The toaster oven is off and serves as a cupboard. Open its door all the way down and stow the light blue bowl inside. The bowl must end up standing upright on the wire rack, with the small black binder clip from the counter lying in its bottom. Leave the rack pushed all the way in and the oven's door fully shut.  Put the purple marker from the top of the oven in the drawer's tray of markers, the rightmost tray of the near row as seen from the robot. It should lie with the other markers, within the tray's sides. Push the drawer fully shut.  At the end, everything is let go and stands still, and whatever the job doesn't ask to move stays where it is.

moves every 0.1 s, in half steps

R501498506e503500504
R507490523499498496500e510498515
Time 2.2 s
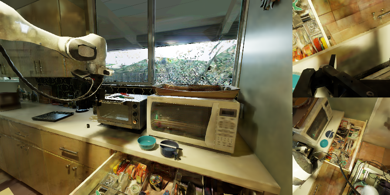C510 R426536412483598514428478565088e363468309

R514480551501496494500e521498533
R521468586500494488500e535498558
R526460622500492484500e547500584
R528456651499492480500e555506609
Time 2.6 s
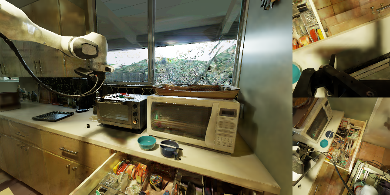C510 R428531423487598515424480562088e367468315

R524456678501492478500e558512631
R515458700500490476500e556522647
R502462716502490475500e552534660
R487466726504490475500e545548667
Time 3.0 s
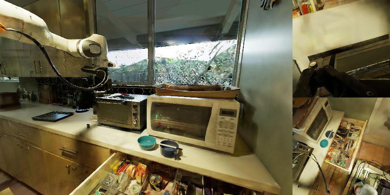C510 R426525451497598517418488556088e373470332

R471472729506488475500e535560671
R454478723508488475500e521572669
R440484713511490476500e508582663
R432490698511490478500e498588652
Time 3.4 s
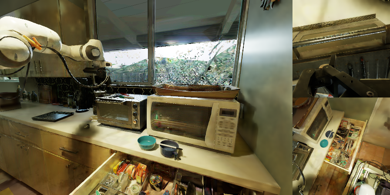C510 R416523482506597522413494549088e375478353

R429494676511492480500e490590639
R430498654512492482500e486588621
R438498626512494484500e483582602
R452498598510498486500e485570579
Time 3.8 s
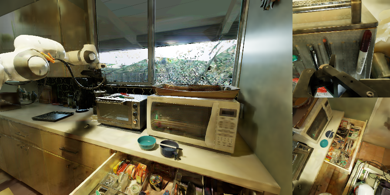C510 R402524503511595528410498543088e373488369

R473496567506500489500e488552556
R494492539505502493500e495536537
R505492521503502495500
R511492508501504496500
